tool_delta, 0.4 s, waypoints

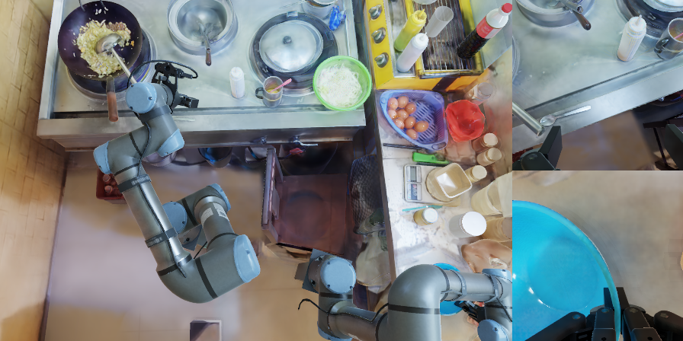R 734 1443 -120, -25 94 25, 66 35 -66, 6. L -246 1134 548, 14 89 44, 95 0 -30, 88. Camera 2303, 0 97 26, 100 0 0

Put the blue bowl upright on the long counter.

R500500499501499499499
